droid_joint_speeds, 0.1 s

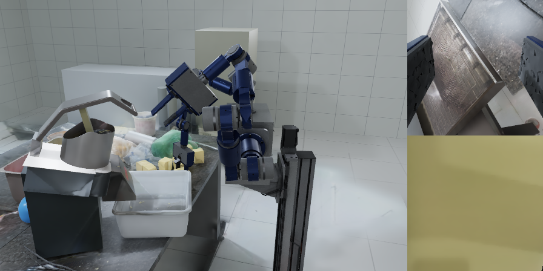R joints 14 56 104 96 -88 20 15, 397 -428 64, 9 -4 -99, 64 -76 9, 70. L joints -85 50 0 -108 -122 110 -4, 352 357 651, 75 12 -66, -57 -38 -73, 52. Torso joints 679. Base. Head -24 42. Camera 146 1434 985, 6 -94 -34, -100 -7 0

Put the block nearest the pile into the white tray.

[0.57, -0.34, 0.24, 0.26, 0.32, 0.56, -0.53, 0.24, 0.00, 0.00, 0.00, 0.00, 0.00, 0.00, 0.00, 0.39, 0.000, 0.000, 0.000, 0.00, 0.00, 0.00]
